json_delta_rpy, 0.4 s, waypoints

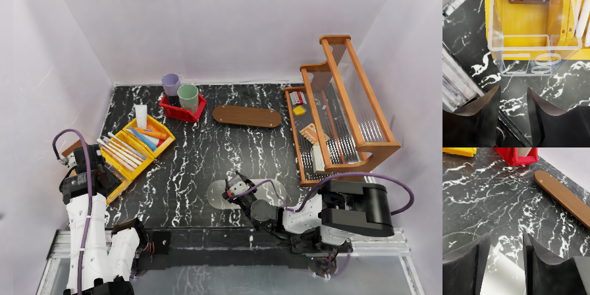R 192 -11 116, 86 51 -4, 49 -79 36, 39. L 147 398 142, 35 47 -81, 80 -60 -1, 29. Camera -123 11 849, 51 2 -86, 0 -100 -2

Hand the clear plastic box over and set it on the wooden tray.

{"right": {"position": {"x": 0.2, "y": -0.5, "z": 0.0}, "rotation": {"roll": 0.0, "pitch": 0.0, "yaw": -0.2}, "grip": 0.42}, "left": {"position": {"x": -5.4, "y": 3.2, "z": -3.9}, "rotation": {"roll": 0.1, "pitch": 0.2, "yaw": -0.1}}}
